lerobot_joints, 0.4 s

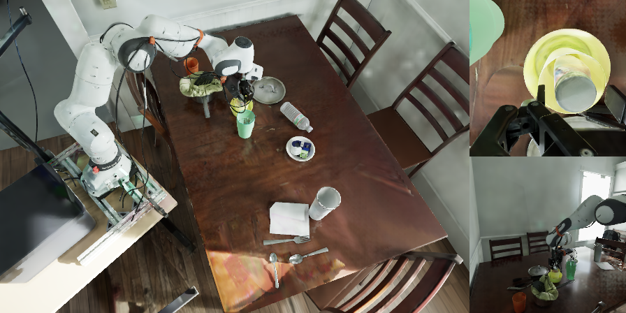R joints 4 38 -19 -98 18 134 -13, 657 -155 112, 1 0 -100, 17 98 0, 67. Camera -47 -800 1296, 33 32 -89, 71 -71 1
{"j1.pos": 3.8, "j2.pos": 37.7, "j3.pos": -19.5, "j4.pos": -98.0, "j5.pos": 17.9, "j6.pos": 134.0, "j7.pos": -13.1, "grip.pos": 75}

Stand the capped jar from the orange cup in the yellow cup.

{"j1.pos": 5.5, "j2.pos": 28.6, "j3.pos": -22.2, "j4.pos": -97.5, "j5.pos": 13.5, "j6.pos": 123.9, "j7.pos": -10.5, "grip.pos": 100}
